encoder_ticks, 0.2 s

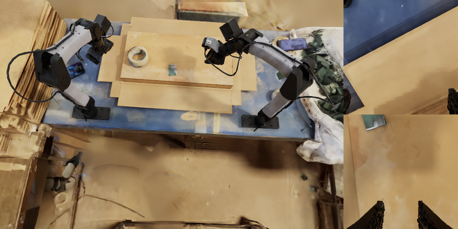R joints 41 97 83 -49 -21 -30, 266 -142 155, 8 55 -83, 97 -22 -5, 34. L joints -18 89 71 -68 -12 -79, 283 410 104, 13 19 -97, 88 -48 2, 93. Camera -285 22 996, 29 0 -96, 5 -100 1
2518,3152,2996,1490,1807,1708,34,1847,3064,2861,1274,1908,1149,93

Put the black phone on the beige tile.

2606,3287,3177,1491,1798,1688,34,1968,3089,2853,1235,1864,1005,94
